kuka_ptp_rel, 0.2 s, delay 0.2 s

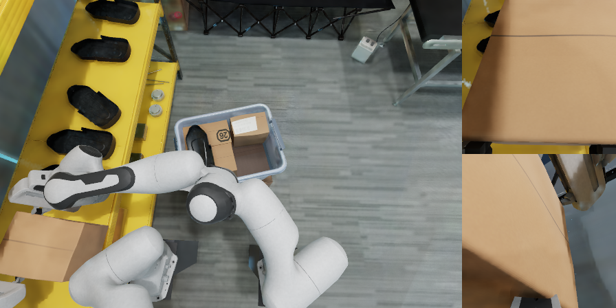R joints 39 71 61 -70 16 147 -111, 130 585 284, -65 66 -38, 3 53 85, 0. L joints 39 -55 73 -151 26 118 131, -63 614 293, 48 -3 -88, -6 -100 0, 70. Camera 72 -49 1120, 33 2 -94, 6 -100 0

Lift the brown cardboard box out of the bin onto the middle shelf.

R: PTP_REL {A1 1.95, A2 5.14, A3 2.89, A4 2.79, A5 -2.28, A6 0.76, A7 -4.43}
L: PTP_REL {A1 -2.27, A2 0.37, A3 5.20, A4 2.01, A5 0.97, A6 1.12, A7 2.23}
L: GRIP(70.2)
